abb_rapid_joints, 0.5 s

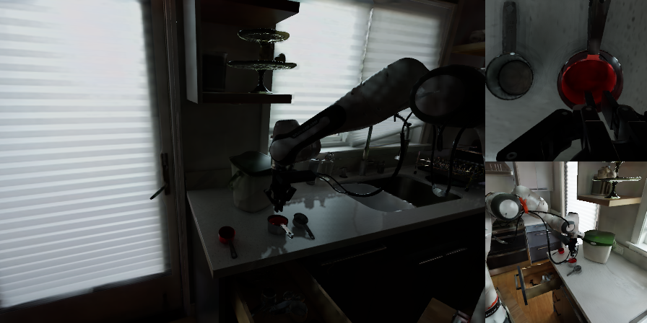R joints -3 18 1 -110 0 129 16, 620 -13 99, 0 0 -100, 29 96 0, 15. Camera 52 613 543, 76 -59 -29, -61 -80 3
MoveAbsJ [-2.6,18.2,1.3,-109.5,-0.3,128.6,15.6], vmax, fine, tool0;
g_MoveTo 15.0;

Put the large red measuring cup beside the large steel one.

MoveAbsJ [-2.5,20.4,1.3,-110.5,-0.4,131.8,15.9], vmax, fine, tool0;
g_MoveTo 14.9;
